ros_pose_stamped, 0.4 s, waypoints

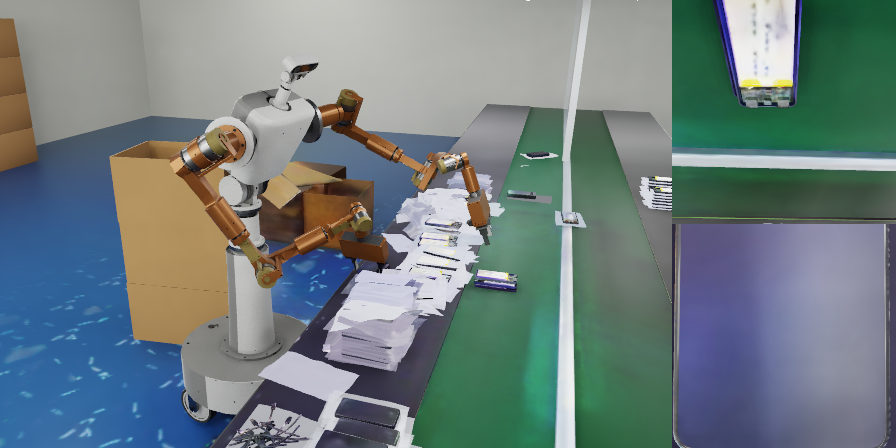R 501 58 39, -3 42 -91, 100 7 0, 84. L 860 247 163, 35 6 -94, -19 98 -1, 84. Base. Camera 1335 -1649 896, -46 82 -34, 87 49 0
right_pose: {position: {x: 0.5014, y: 0.0584, z: 0.0391}, orientation: {x: -0.666, y: -0.714, z: -0.147, w: 0.159}}
right_gripper: {position: 0.0840}
left_pose: {position: {x: 0.8596, y: 0.2475, z: 0.1626}, orientation: {x: -0.095, y: 0.979, z: 0.014, w: 0.178}}
left_gripper: {position: 0.0840}
base: {forward: 0.0000, left: 0.0000, turn_left: 0.000}

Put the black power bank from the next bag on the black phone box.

right_pose: {position: {x: 0.5024, y: 0.0566, z: 0.0471}, orientation: {x: -0.667, y: -0.713, z: -0.146, w: 0.159}}
left_pose: {position: {x: 0.8591, y: 0.2472, z: 0.1627}, orientation: {x: -0.096, y: 0.979, z: 0.015, w: 0.178}}
